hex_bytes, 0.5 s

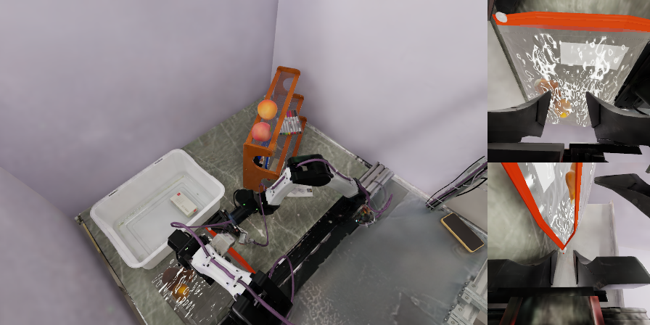R -129 1012 410, -78 27 -57, -21 -96 -17, 34. L -131 972 244, 16 96 24, 75 4 -66, 73. Camera 1049, 0 81 58, 100 0 0

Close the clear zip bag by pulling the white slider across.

7F97FD80F8047FE7F0D467F87F27EF8117FF7EE2FA
